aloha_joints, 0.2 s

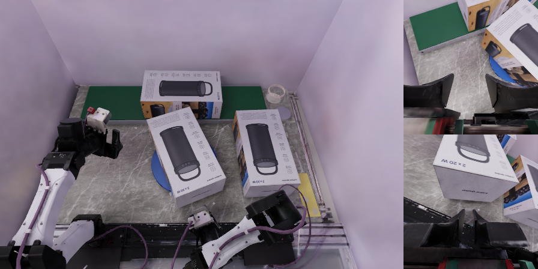R joints 115 100 50 -74 72 109, 58 -69 94, 94 23 -26, 30 -91 28, 23. L joints 0 55 48 -30 17 12, 287 261 195, 76 -30 -58, -35 -93 1, 85. Camera -184 -18 956, 55 -6 -83, -4 -100 5
[0.002, 0.959, 0.833, -0.531, 0.298, 0.207, 0.99, 1.998, 1.747, 0.878, -1.294, 1.254, 1.899, 0.27]

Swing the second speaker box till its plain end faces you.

[0.012, 0.961, 0.828, -0.488, 0.313, 0.218, 1.00, 1.998, 1.747, 0.878, -1.294, 1.254, 1.899, 0.19]
